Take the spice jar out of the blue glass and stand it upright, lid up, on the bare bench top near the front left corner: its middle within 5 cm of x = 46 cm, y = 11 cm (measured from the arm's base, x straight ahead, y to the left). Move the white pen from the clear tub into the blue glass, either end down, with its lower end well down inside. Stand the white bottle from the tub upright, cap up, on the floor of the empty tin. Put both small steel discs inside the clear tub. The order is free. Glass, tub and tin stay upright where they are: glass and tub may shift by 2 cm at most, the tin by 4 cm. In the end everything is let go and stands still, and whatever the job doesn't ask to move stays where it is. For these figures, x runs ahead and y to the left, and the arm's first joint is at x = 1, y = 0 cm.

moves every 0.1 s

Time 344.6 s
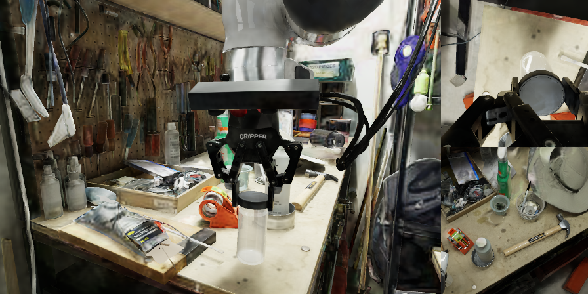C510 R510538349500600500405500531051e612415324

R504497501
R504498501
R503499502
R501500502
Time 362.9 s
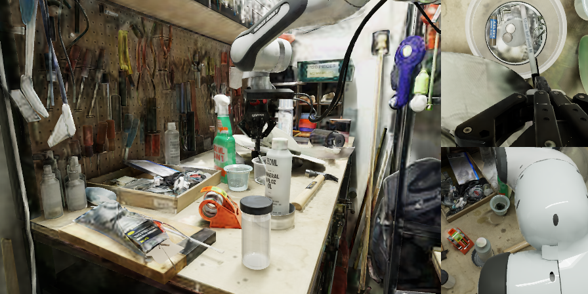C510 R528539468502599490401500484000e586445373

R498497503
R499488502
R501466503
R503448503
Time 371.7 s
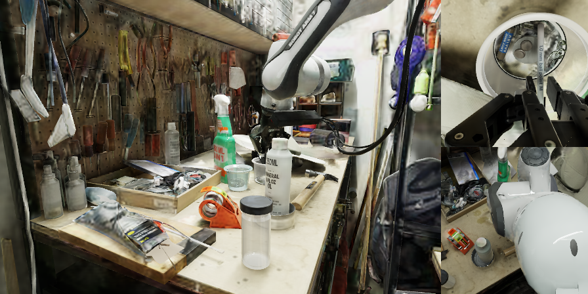C510 R534548458490597523409500459020e596428357

R496511505
R497507504
R497504504501501501479
R497503504501501501479
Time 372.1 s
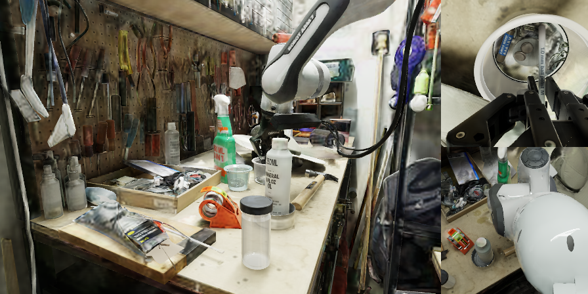C510 R534549458490597523409500459012e595429358

R497503504501501501483
R497503504501500501493
R497504503501500501493
R498504503501500500493
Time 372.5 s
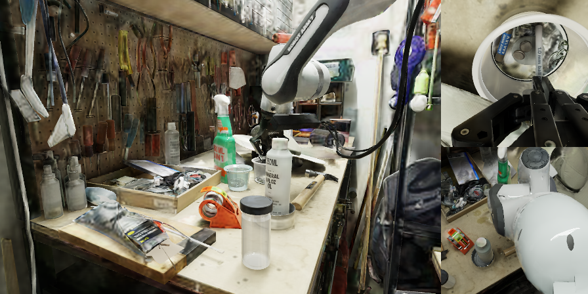C510 R533549459489597523409500460007e595429358

R499496500
R501489498
R501469496
R502449495
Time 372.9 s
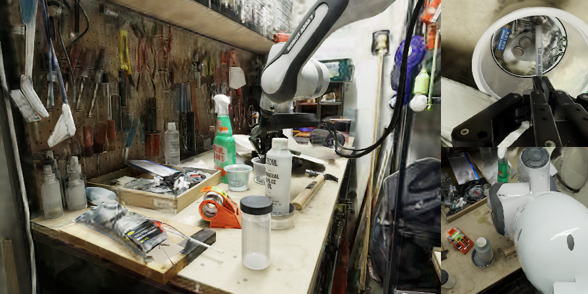C510 R533548460489596524409499460007e595429358

R504437492
R506433490
R504449480500494498493
R501467471501487497493
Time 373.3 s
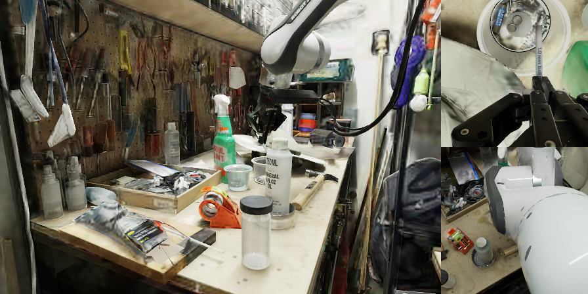C510 R530530460485596525410497458007e600424353

R491485456503475497493
R483497444504465497493
R472500443506457498493
R464500446507453500493
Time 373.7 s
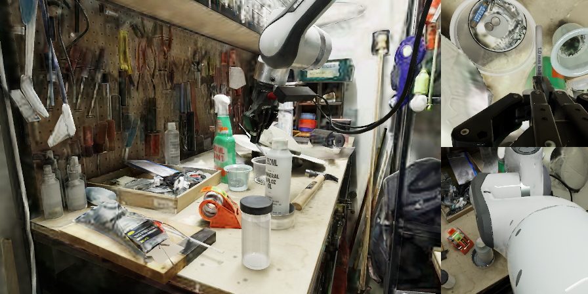C510 R521530448479595523430501429007e602422348

R456498457507452501493
R451498467508451501493
R451498481508456501493
R452499493507461501493
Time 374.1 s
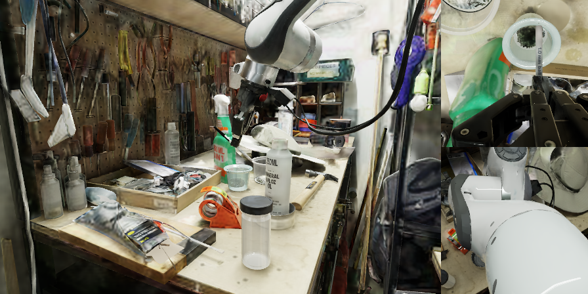C510 R508529438469593517465506406007e600422347

R463505503505472500493
R475510506503481500493
R487509505501489499493
R494505503500494499493
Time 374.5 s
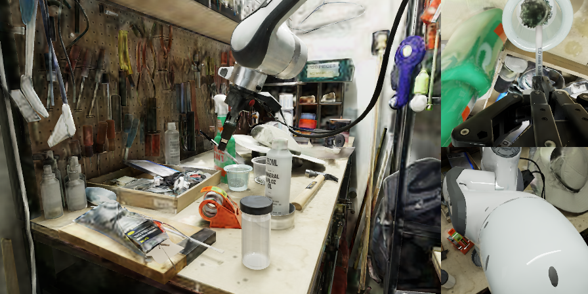C510 R499532439464592514488510401007e596425352

R497499501500497499493
R499496499
R500495498
R500496497
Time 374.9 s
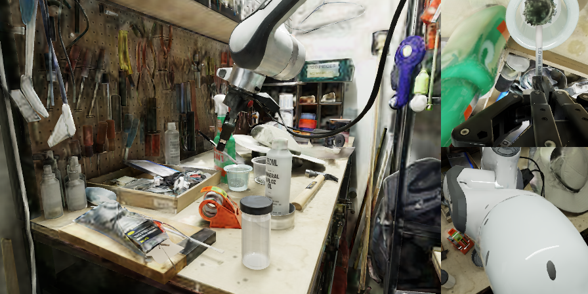C510 R498532439464592514489511401007e595426353

R501497497
R502498497
R502498497
R502498498
